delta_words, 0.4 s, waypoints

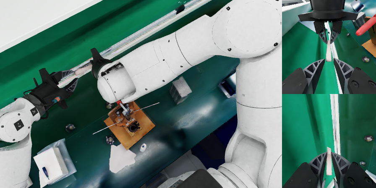R -174 643 339, -45 68 57, 30 72 -62, 12. L -243 632 291, 42 48 77, 30 73 -62, 35. Camera 975, 0 94 33, 100 0 0

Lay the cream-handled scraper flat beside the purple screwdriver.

R tipaway 0 close 12 L right 14 down 15 away 26 tipaway 0 open 1
